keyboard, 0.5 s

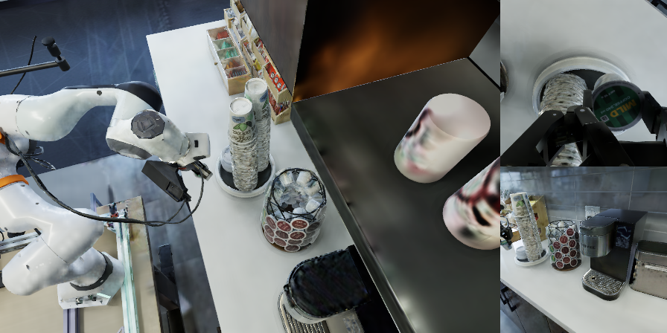R -157 849 498, 19 96 22, -77 0 64, 48. Camera 1054, 0 86 52, 100 1 0

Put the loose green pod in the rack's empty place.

> d27 r12 s45 i6 l8 x40
